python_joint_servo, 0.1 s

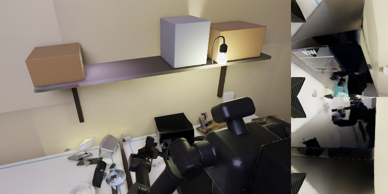R joints 7 -20 16 -107 -8 21 23, 491 -61 35, 68 61 -39, 67 -74 1, 108. L joints -12 31 -17 -83 15 8 -48, 515 116 36, 48 -79 -39, -85 -52 0, 108. Camera -503 522 1060, 84 -23 -48, -29 -96 -4
right.servo_j([0.118, -0.345, 0.272, -1.869, -0.140, 0.359, 0.410])
right.gripper.move(0.108)
left.servo_j([-0.202, 0.544, -0.290, -1.452, 0.262, 0.134, -0.836])
left.gripper.move(0.108)

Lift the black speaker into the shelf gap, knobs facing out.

right.servo_j([0.086, -0.347, 0.306, -1.841, -0.152, 0.387, 0.385])
left.servo_j([-0.208, 0.527, -0.308, -1.439, 0.240, 0.150, -0.808])
